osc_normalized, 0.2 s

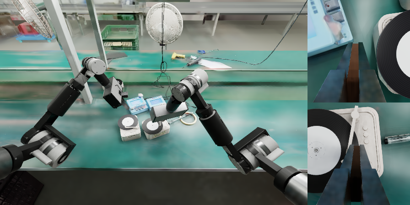R 603 -46 88, 41 13 -90, 30 -95 1, 0. L 697 144 80, 4 -42 -91, -99 -12 1, 0. Base. Head 0 43. Camera 130 0 637, 74 0 -68, 0 -100 0

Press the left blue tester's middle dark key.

[0.000, 0.000, 0.000, 0.000, 0.000, 0.000, 1.00, 0.052, -0.085, 0.014, -0.024, -0.028, 0.258, 0.99, 0.000, 0.000, 0.000, 0.000, 0.000]
